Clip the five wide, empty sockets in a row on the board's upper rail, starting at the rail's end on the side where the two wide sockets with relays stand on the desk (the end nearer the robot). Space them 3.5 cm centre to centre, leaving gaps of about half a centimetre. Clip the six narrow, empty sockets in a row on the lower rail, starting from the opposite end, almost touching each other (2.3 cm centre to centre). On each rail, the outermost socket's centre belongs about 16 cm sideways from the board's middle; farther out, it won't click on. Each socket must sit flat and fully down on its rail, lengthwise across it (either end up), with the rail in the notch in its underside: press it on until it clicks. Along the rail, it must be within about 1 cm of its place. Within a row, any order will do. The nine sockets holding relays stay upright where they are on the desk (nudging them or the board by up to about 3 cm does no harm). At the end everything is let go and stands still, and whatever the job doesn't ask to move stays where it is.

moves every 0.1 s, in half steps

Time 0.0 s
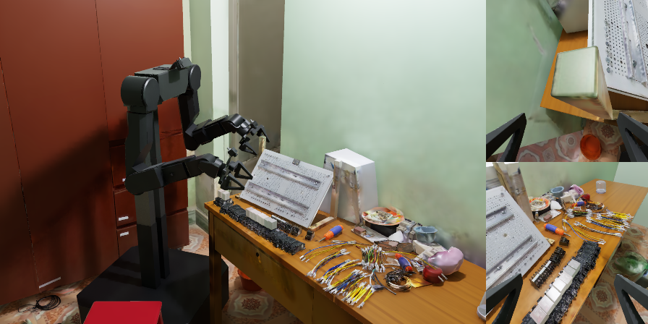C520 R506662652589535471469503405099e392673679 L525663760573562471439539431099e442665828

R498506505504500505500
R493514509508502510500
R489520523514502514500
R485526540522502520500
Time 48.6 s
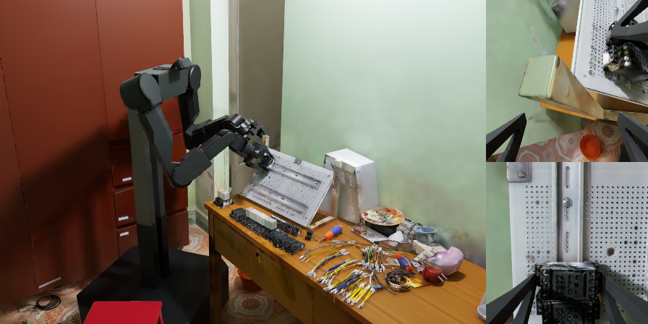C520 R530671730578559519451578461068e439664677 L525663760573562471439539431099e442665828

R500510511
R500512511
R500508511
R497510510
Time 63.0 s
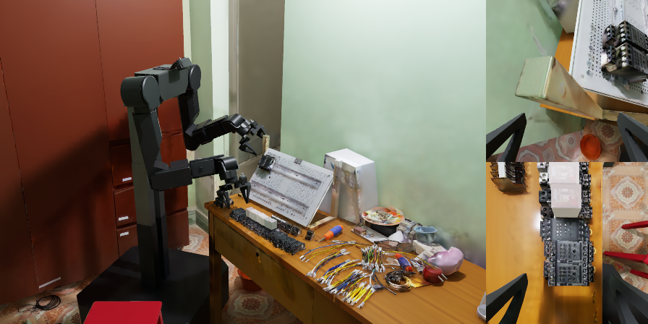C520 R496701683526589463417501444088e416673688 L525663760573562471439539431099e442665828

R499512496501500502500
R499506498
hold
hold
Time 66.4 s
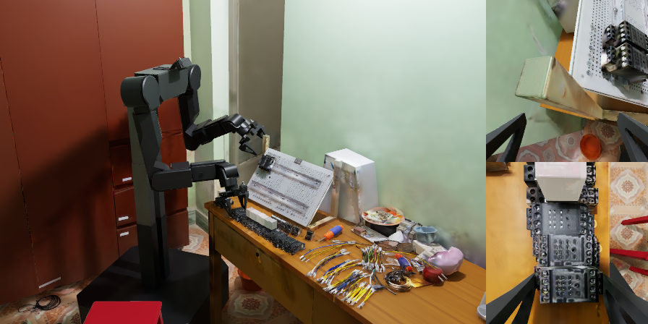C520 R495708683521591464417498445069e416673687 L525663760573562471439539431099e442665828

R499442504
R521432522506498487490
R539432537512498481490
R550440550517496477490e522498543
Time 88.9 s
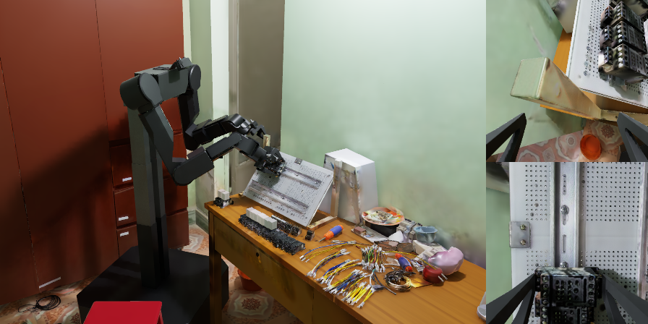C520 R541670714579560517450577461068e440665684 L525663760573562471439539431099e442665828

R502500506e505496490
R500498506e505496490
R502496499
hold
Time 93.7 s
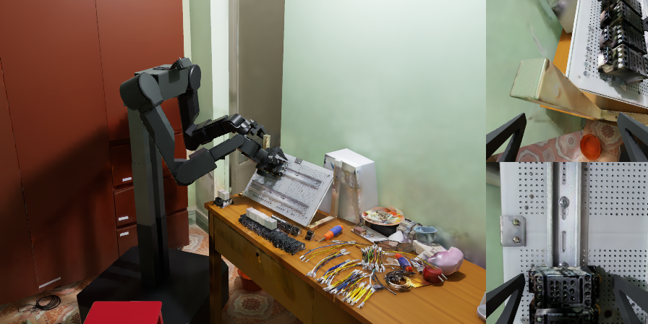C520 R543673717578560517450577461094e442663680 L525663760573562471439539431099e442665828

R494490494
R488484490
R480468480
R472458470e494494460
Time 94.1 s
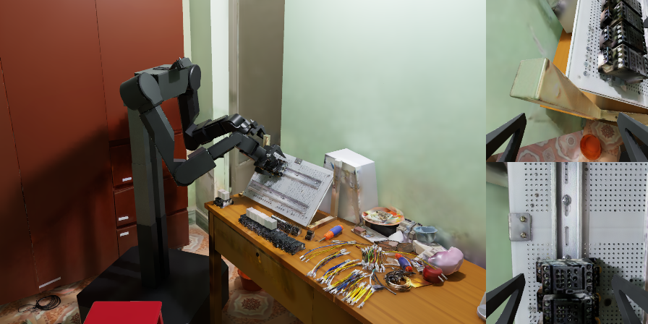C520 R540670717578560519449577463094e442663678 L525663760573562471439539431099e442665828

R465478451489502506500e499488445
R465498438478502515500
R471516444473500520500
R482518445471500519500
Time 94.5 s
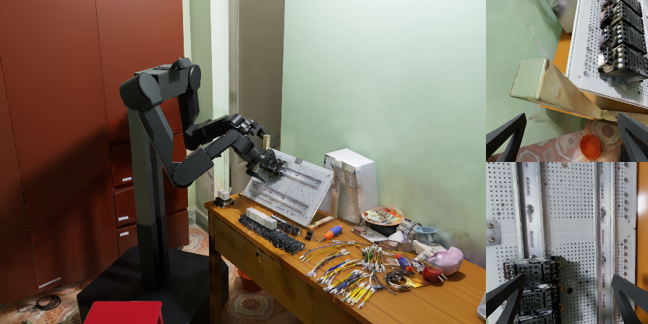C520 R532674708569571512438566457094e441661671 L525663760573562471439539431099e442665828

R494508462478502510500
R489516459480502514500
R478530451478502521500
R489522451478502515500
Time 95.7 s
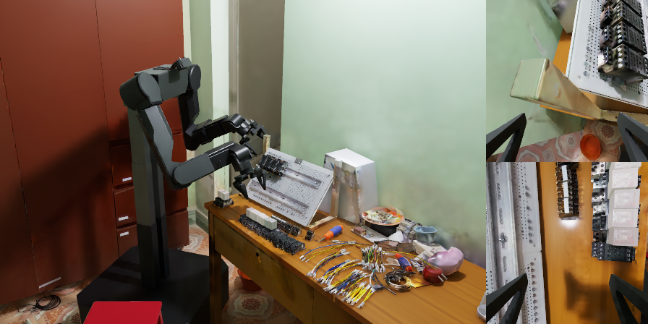C520 R515688685538591481420521444088e442657661 L525663760573562471439539431099e442665828

R456542433480504522500
R468532454485502516500
R474530463488500513500
R478528468489502510500
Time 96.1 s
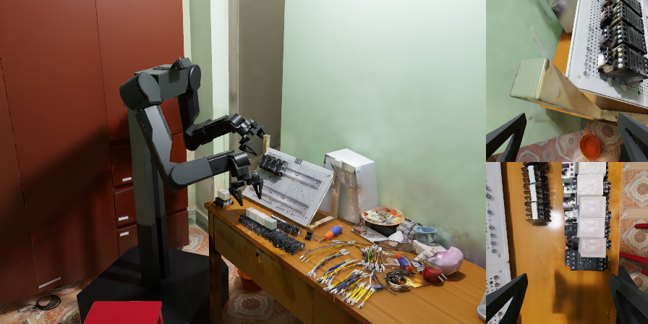C520 R509694677528592473418509444088e440656657 L525663760573562471439539431099e442665828

R477528466489502510500
R478526470491500510500
R485518476494500506500e483508500
R489518481496502506500e478516510
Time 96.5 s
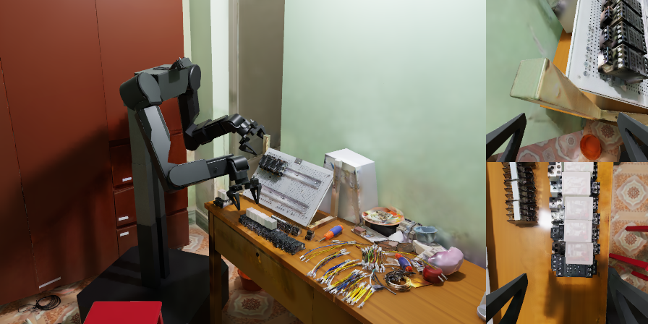C520 R506698673524592469418502443088e438657656 L525663760573562471439539431099e442665828

R491520486499504504500
R496520495
R499518498501502504500
R497520497
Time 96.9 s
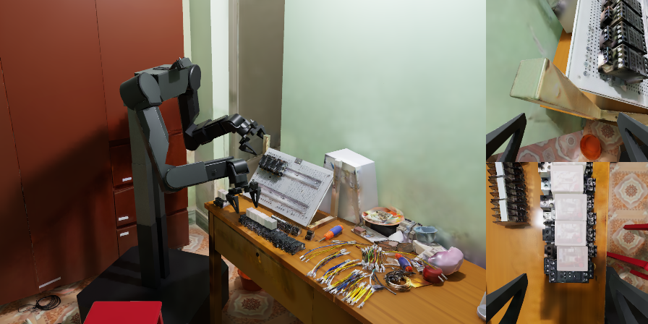C520 R506700672522592469417501444088e435659658 L525663760573562471439539431099e442665828

R498516494e483518523
R495510498e483516519
R494510500
R498504494
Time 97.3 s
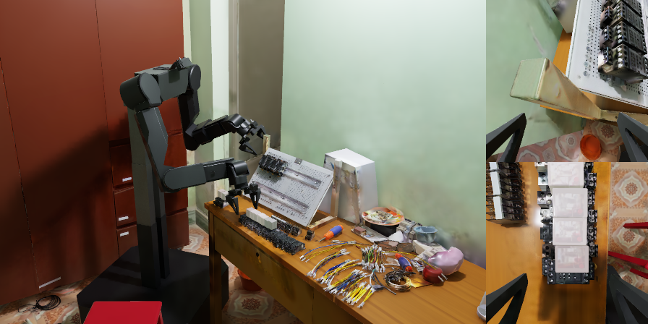C520 R505702672521593469417501444088e433662661 L525663760573562471439539431099e442665828

R500502494
R500500494
R500500494
R502500495
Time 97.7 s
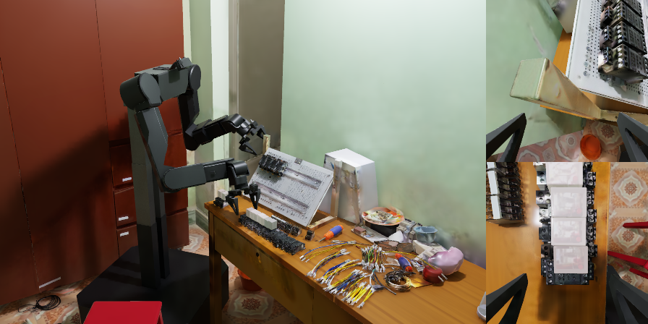C520 R505702672521593469417500444088e433662661 L525663760573562471439539431099e442665828

R502498495
R501498497
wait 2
R502504499
R502510499502498499500
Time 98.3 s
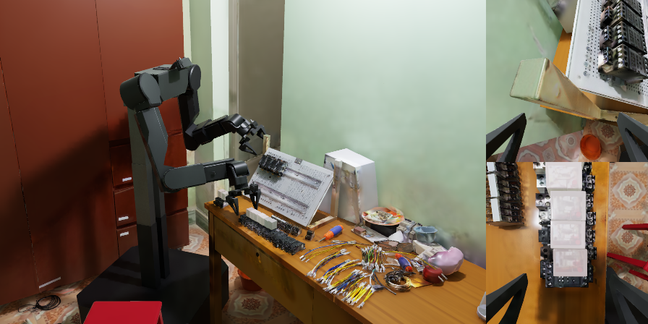C520 R505702671521592468417500444088e433662661 L525663760573562471439539431099e442665828

R502518499
R498522501
R493532509503500503500e481522535
R493534511e480522537
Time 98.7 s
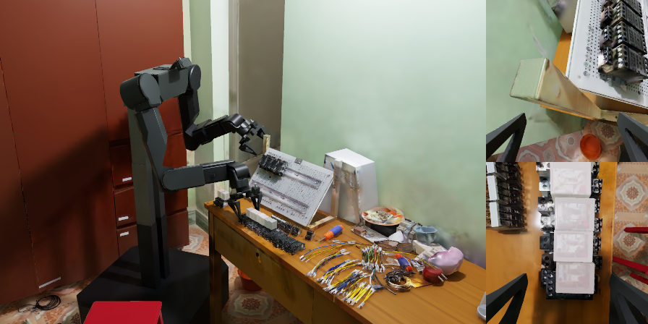C520 R507706670523592468418500443088e431664664 L525663760573562471439539431099e442665828

R491530510
R491522505
R492512503503500503491
R492510507503500503491
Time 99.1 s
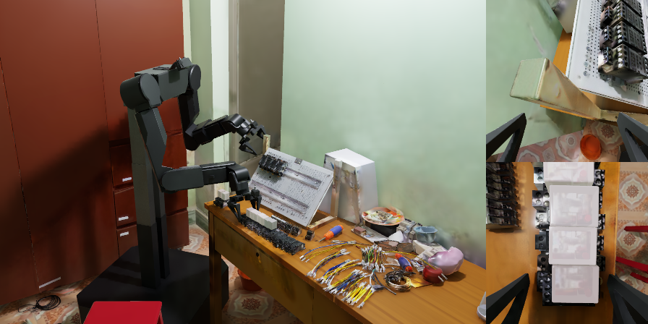C520 R507708670522592468418500443084e430665666 L525663760573562471439539431099e442665828

R494508506503500501495e493506511
R494508506
R492508507
R494506506
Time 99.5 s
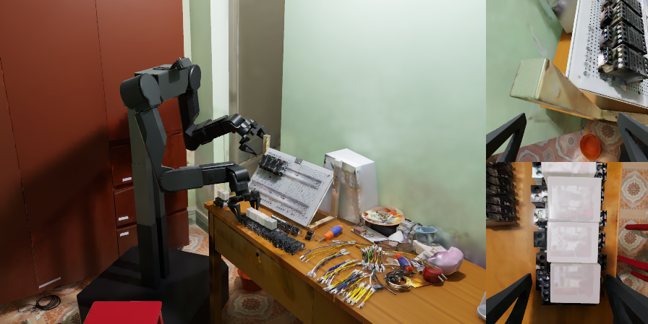C520 R506709671521593470418500443079e429666667 L525663760573562471439539431099e442665828

R498504505500500500476
R499502503500500500476
R498500501500502500486
R499500498500502500487
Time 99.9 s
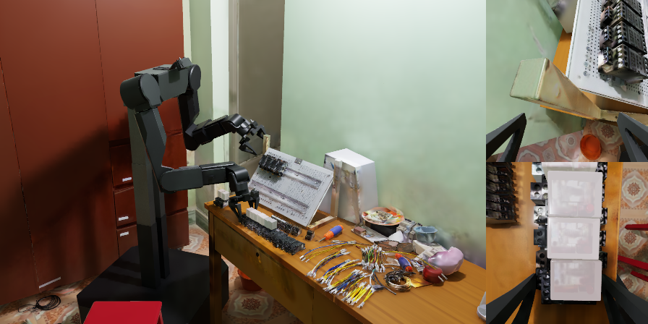C520 R506709671521593469418500443068e429666668 L525663760573562471439539431099e442665828

R500500500500500500487
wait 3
R501492502
R499482503
R501460504
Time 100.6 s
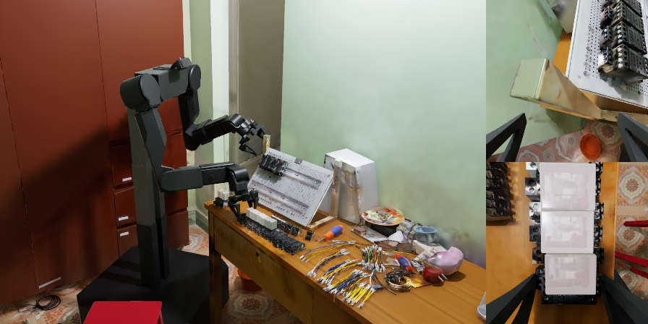C520 R504709672518594471417499444068e429666668 L525663760573562471439539431099e442665828

R506440504
R529424511502494487490e516492492
R557412517506494476490e520496514
R564426541516500473490
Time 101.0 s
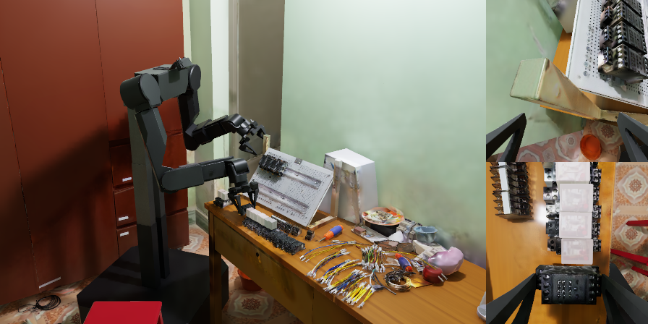C520 R507699675524593473418504443068e430665668 L525663760573562471439539431099e442665828

R570436551518498472490
R568442546518496474490
R567438537515498471490
R565438538517498470490
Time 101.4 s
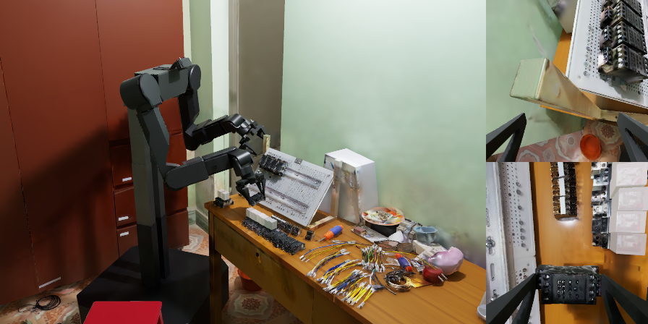C520 R517692684538591484421523443068e434666675 L525663760573562471439539431099e442665828

R559442540518498474490
R564434541519498472490
R571428542522496466490
R571418544524498461490
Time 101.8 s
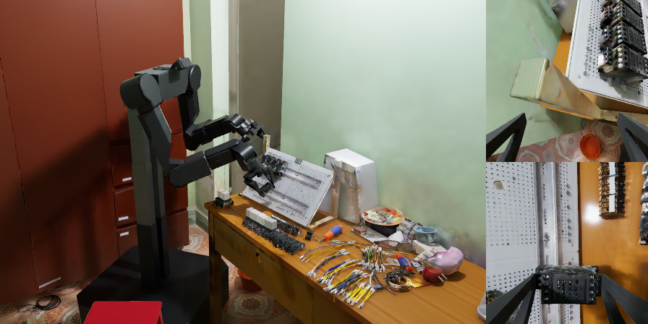C520 R526686692551586495427541446068e436667683 L525663760573562471439539431099e442665828

R566418540525498463490e521492522
R555422533526498465490e517494511
R552420519519498463490
R550424520521500465490
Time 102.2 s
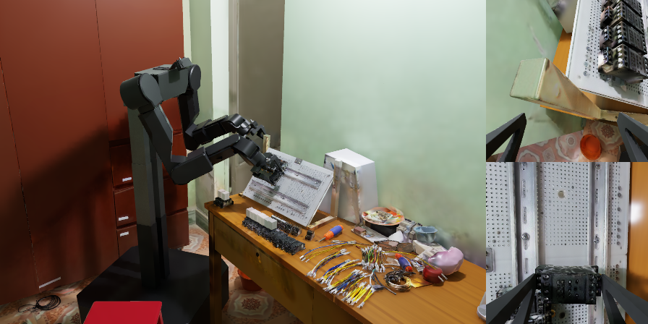C520 R538673700571570510441567454068e437667689 L525663760573562471439539431099e442665828

R529448521514498480490e512494498 Le500500500
R527458520513498483490e512494485
R528470507502498482490
R525474506502500489490
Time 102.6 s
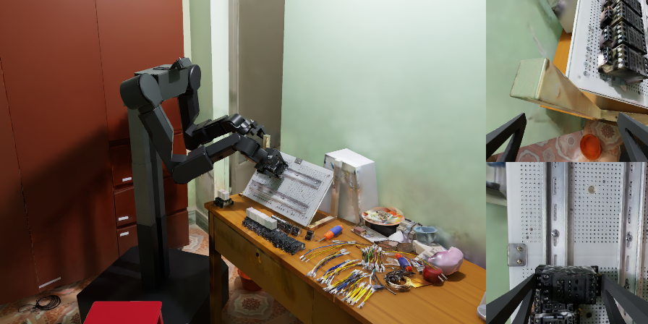C520 R542669705577562516448575459068e438667691 L525663760573562471439539431099e442665828

R521484510502500495490e515492484
R518486515502498495490e517490477
R517486506495496493490
R515494499
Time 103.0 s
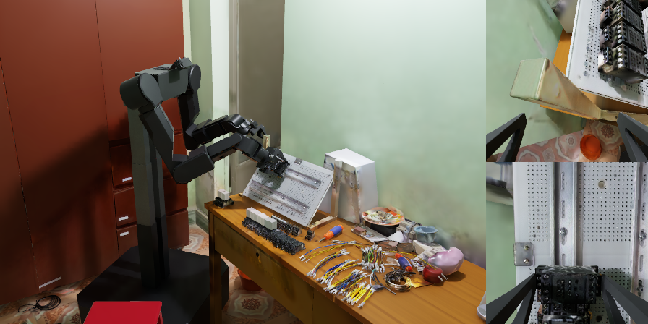C520 R544669707579559517450577461068e439666690 L525663760573562471439539431099e442665828

R511496502
R510494505e514490469
R510492505e517488464
R511488496493496498490
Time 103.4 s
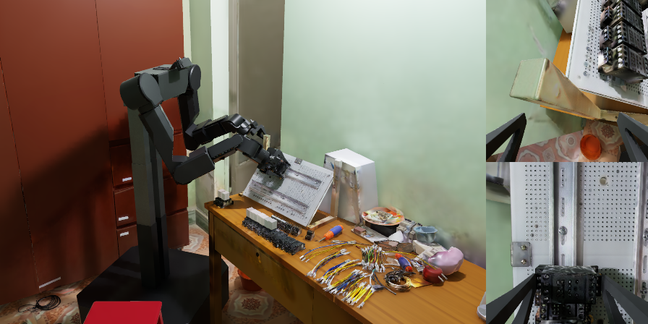C520 R545670708579559517450578462068e440665687 L525663760573562471439539431099e442665828

R510488498
R511486500
R511484500
R509484501
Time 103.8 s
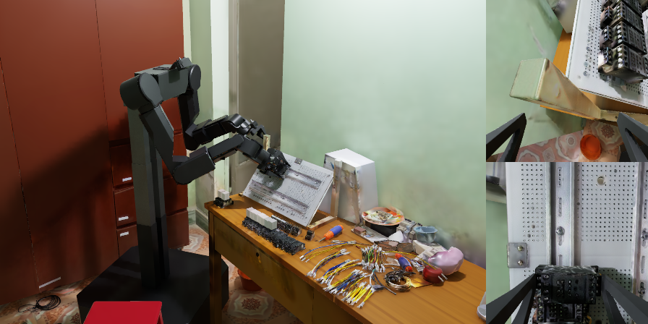C520 R545671708578560517449577461068e440665686 L525663760573562471439539431099e442665828

R509482501
R508486497
R503492497
hold
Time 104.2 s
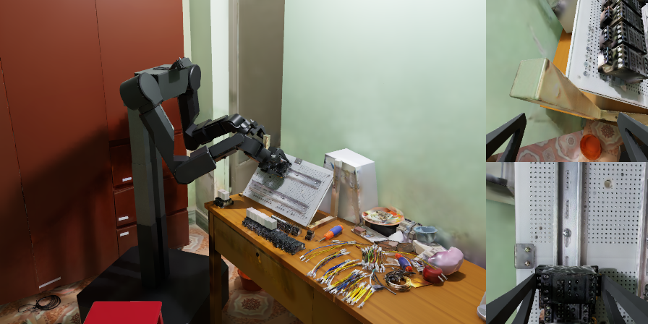C520 R546669708579559517450577460068e441664686 L525663760573562471439539431099e442665828

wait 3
R503500501502502499490
R505500502503504501490
R505502502
R506500506e510494488
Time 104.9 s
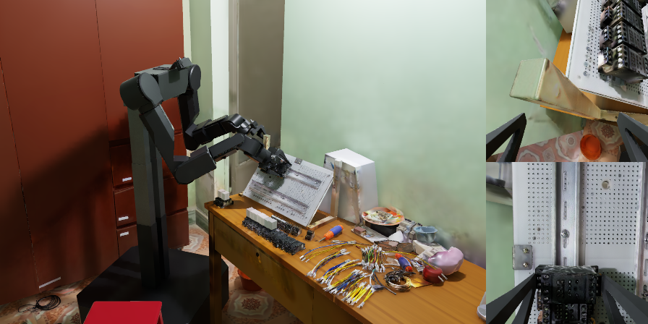C520 R546669708579559517450578462068e441664685 L525663760573562471439539431099e442665828

R506500506e511492483
R506498500
R502506499
R501510502
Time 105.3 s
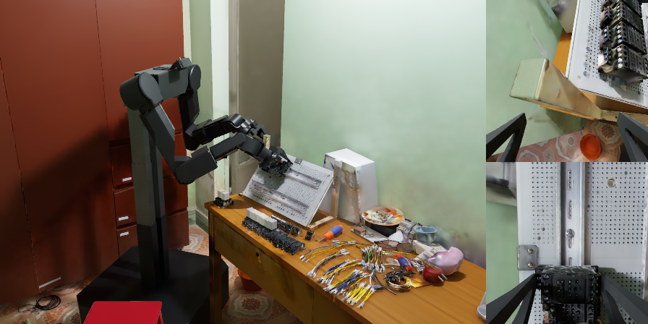C520 R547668709579559517450578462068e443663684 L525663760573562471439539431099e442665828

R501508504
R501506504e503496490
R499504504e502496489
hold
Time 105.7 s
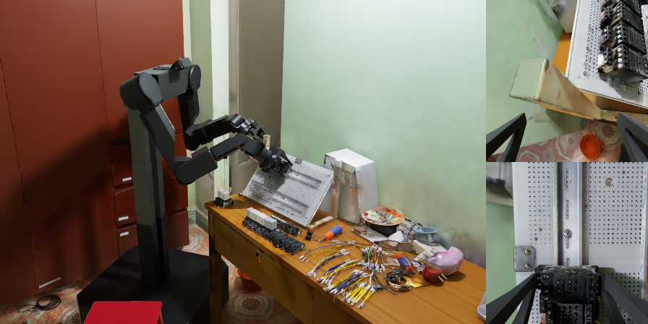C520 R547669709579559517449578462068e443663682 L525663760573562471439539431099e442665828

hold
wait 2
R498504501
R499504503
R499506504
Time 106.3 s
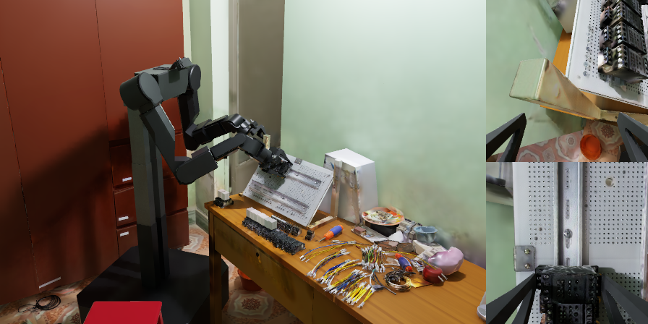C520 R547669709579559516450578462068e443663682 L525663760573562471439539431099e442665828

R499506504e503496486
R499508504e504496482
R501506508
R501504508
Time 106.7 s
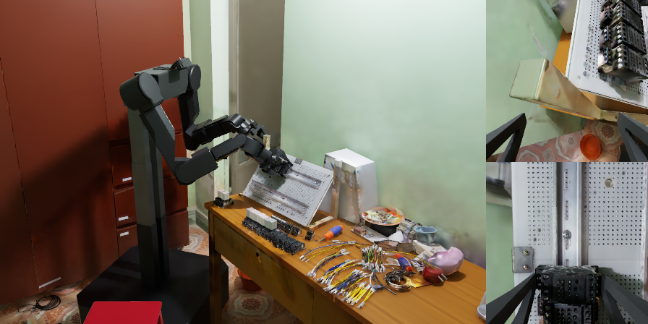C520 R547670709579559516450578462068e443662680 L525663760573562471439539431099e442665828

R501506508
R502506510
R504506511
R504506511e509494488
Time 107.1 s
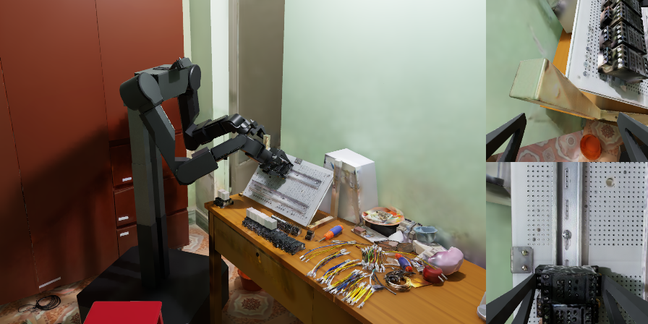C520 R548671709580559515450578462068e444662680 L525663760573562471439539431099e442665828

R502508512e510492486
R500508513
R499510509
R499512509
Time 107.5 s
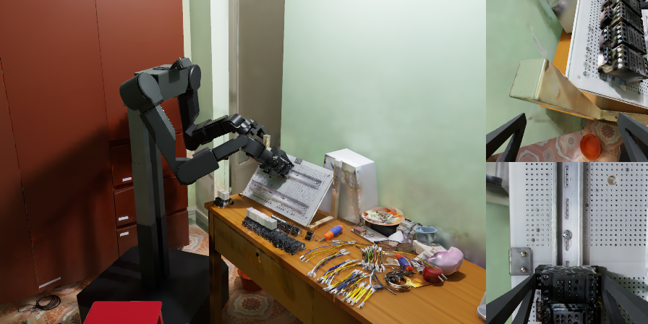C520 R549671710579559515450578462069e445661678 L525663760573562471439539431099e442665828

R497514510
R496514508
R496514508e501498491
R496512508e501498491
R495512510
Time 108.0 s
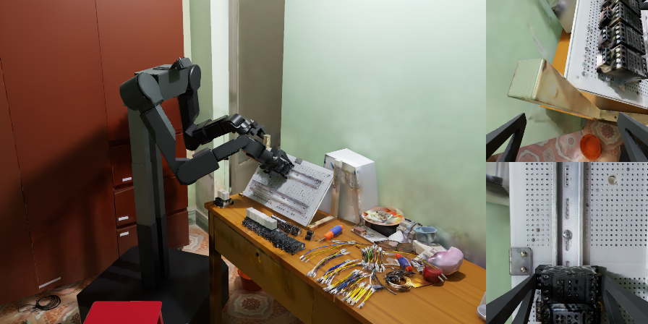C520 R549671710580558515450578462069e445661677 L525663760573562471439539431099e442665828

R496514508
R496512508
R496514506
R496514506
R496514506
R496512506
R496512506
R496510506
R498510507
R498510505
R496510508
R498508505501498504504
R499504503
R499504504501498502527
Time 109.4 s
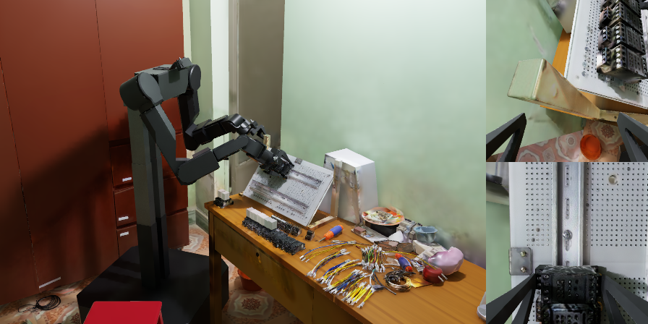C520 R549671710579559516450578462072e445661677 L525663760573562471439539431099e442665828

R499504504501498502526
R500500500500500500518
R502494495
R502492495
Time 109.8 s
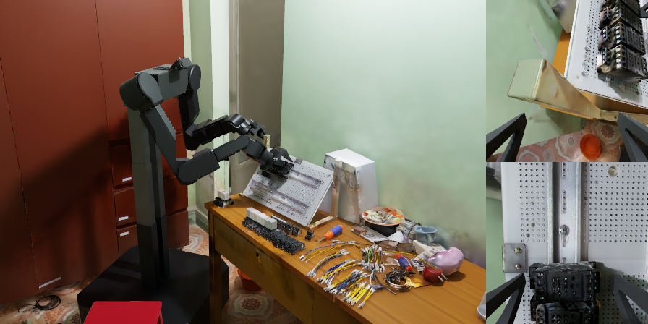C520 R548673711578560517450577461093e445661677 L525663760573562471439539431099e442665828

R502494495
R503494497
R497488491
R490482489
R481466482
R473454472e492494460
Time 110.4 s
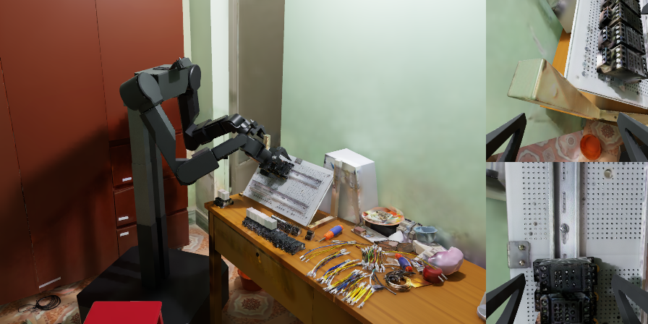C520 R546670710577561518448577462093e445660675 L525663760573562471439539431099e442665828

R471464449496500501500e493486441
R473472433492498507500
R483484425491498510500
R487496428490496512500
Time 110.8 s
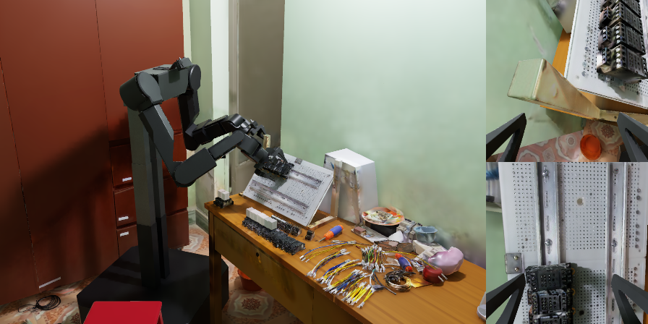C520 R540669698572568516442571459093e444657663 L525663760573562471439539431099e442665828

R485510429489496517500
R492506450493498509500
R494508449493500509500
R488520443492498518500
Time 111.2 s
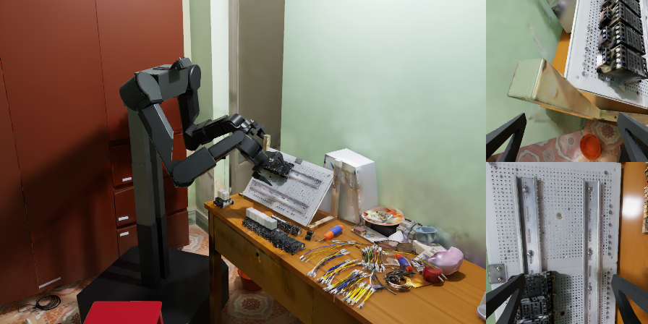C520 R537671689565575515437563455093e444652654 L525663760573562471439539431099e442665828

R486522422489498521500
R496512431490502512500
R494518438490500514500
R488528445492496520500
